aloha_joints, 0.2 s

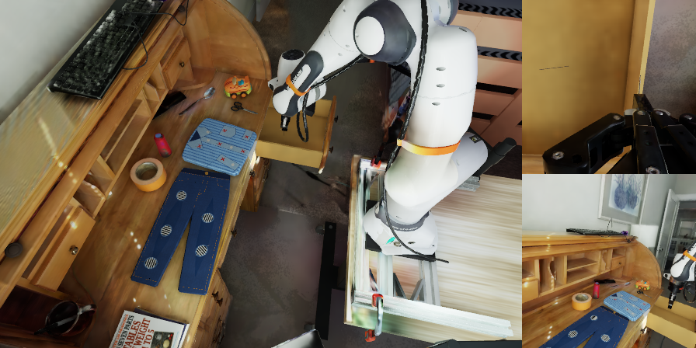R joints -49 27 6 -131 -4 158 -42, 386 -355 169, 0 1 -100, -2 100 1, 0. Camera 315 458 1109, 11 -52 -85, -98 -20 0
[-0.856, 0.469, 0.104, -2.279, -0.063, 2.762, -0.734, 0.01]

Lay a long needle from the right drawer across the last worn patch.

[-0.774, 0.399, 0.087, -2.322, -0.056, 2.742, -0.572, 0.01]
